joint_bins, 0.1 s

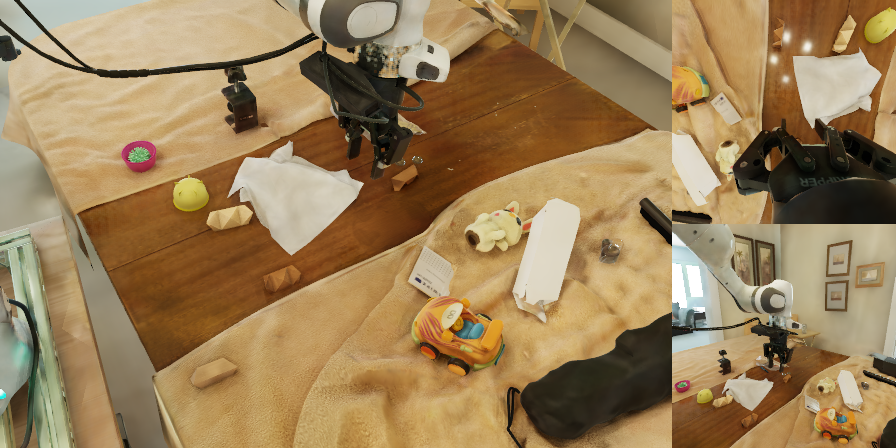R joints -4 24 8 -108 -6 124 -4, 592 38 113, -14 -2 -99, -21 98 1, 56. Camera 223 -638 777, 30 63 -72, 90 -43 0

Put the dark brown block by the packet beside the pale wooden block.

130 137 128 144 127 119 127 174
